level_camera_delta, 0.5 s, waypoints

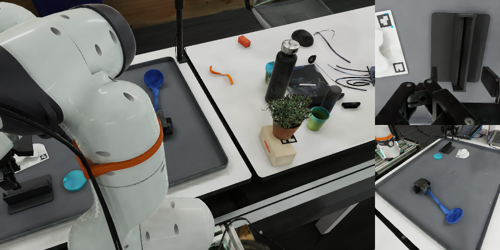R -506 779 440, -1 100 0, 38 0 -93, 61. Camera 869, 0 77 64, 100 0 0

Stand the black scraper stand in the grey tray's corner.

R511498495500500498501
